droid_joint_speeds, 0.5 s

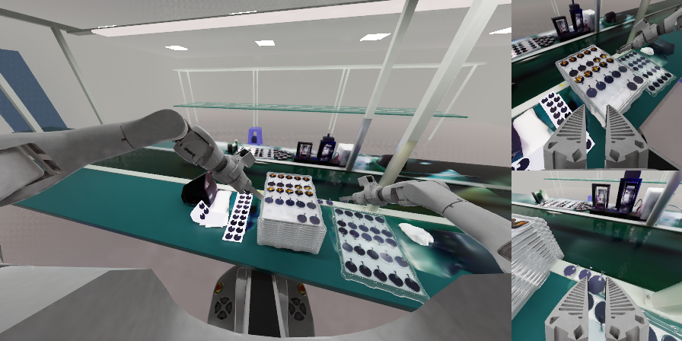R joints -65 -59 -18 -74 49 -39 16, 418 -491 88, 70 10 -71, 14 -99 0, 39. L joints 11 63 71 -128 -108 59 26, 245 23 260, 38 -47 -80, -77 -63 0, 47. Base. Camera -236 24 658, 86 1 -51, 1 -100 0

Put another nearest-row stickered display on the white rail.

[0.38, 0.31, -0.30, 0.80, -0.31, 0.41, 0.28, 0.80, 0.00, 0.00, 0.00, 0.00, 0.00, 0.00, 0.00, 0.61, 0.000, 0.000, 0.000]
